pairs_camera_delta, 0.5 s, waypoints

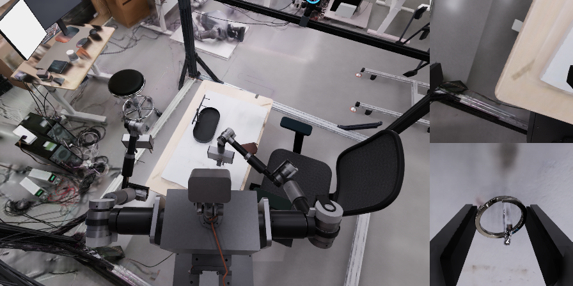R 37 128 1456, 1 48 88, -96 -24 14, 29. L -427 51 1382, -1 50 87, 100 2 0, 82. Camera 1408, -1 -48 -88

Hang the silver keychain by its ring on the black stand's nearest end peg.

R: position x=-90 y=-56 z=-8 rotation rx=-6.2 ry=-11.4 rz=+33.8 grip=-3 | L: position x=-2 y=-2 z=-1
